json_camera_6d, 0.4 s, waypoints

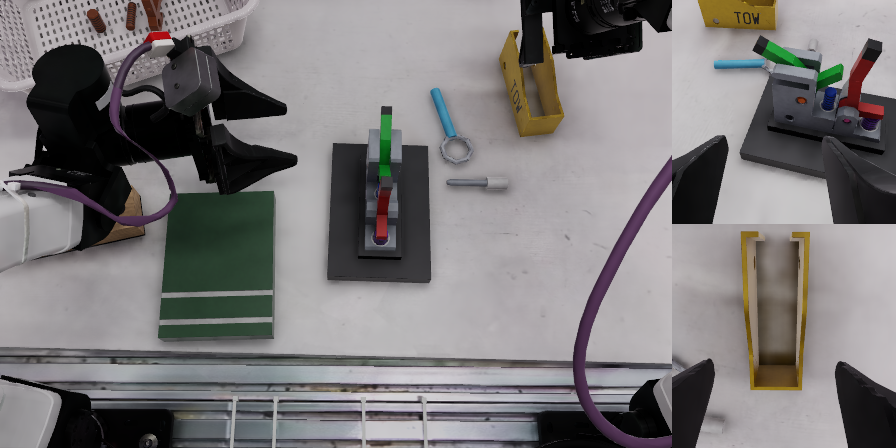R 263 -208 695, -6 -19 98, 99 -12 3, 74. L -59 -98 615, 98 -17 14, 21 91 -36, 60. Camera 690, -1 -36 -93
{"right": {"position": [0.263, -0.208, 0.695], "rotation": [-0.113, -0.975, -0.193, 0.992, -0.121, 0.033], "gripper": 0.074}, "left": {"position": [-0.059, -0.098, 0.615], "rotation": [0.066, -0.376, -0.924, 0.210, 0.911, -0.355], "gripper": 0.060}}

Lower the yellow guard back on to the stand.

{"right": {"position": [0.261, -0.205, 0.714], "rotation": [-0.115, -0.974, -0.196, 0.991, -0.125, 0.039], "gripper": 0.074}, "left": {"position": [-0.059, -0.098, 0.614], "rotation": [0.066, -0.375, -0.925, 0.210, 0.911, -0.354], "gripper": 0.060}}
